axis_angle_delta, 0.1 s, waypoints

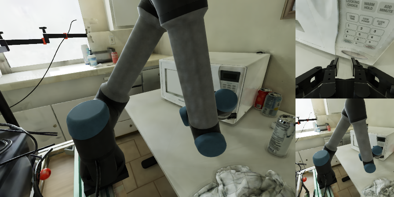R 581 17 58, 57 46 -68, 63 -78 0, 26. Camera 28 -392 469, 35 84 -42, 90 -42 -9

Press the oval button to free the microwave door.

position: 1.0 -0.7 -1.0; rotation: -0.28 0.92 -0.26 0.7; gripper: 2.6
